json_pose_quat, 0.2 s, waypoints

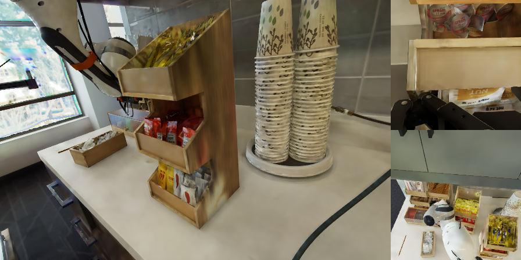R 732 180 171, 81 -1 -58, 1 100 0, 88. Camera 197 -513 324, 66 65 -37, 66 -74 -13
{"arm": {"position": [0.732, 0.180, 0.171], "rotation": [0.456, 0.005, 0.890, -0.002], "gripper": 0.088}}

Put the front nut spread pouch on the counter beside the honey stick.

{"arm": {"position": [0.736, 0.182, 0.170], "rotation": [0.458, 0.008, 0.889, -0.004], "gripper": 0.089}}
